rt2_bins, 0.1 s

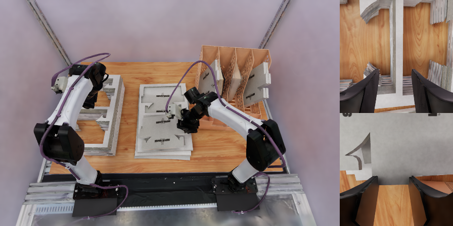R 248 -98 105, -1 48 -88, 100 -6 -5, 41. L 338 344 208, 14 64 -75, 99 -4 15, 40. Camera -139 5 936, 49 -3 -87, -4 -100 2

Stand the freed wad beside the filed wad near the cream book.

0 129 128 138 131 123 128 153 128 128 128 128 128 128 134
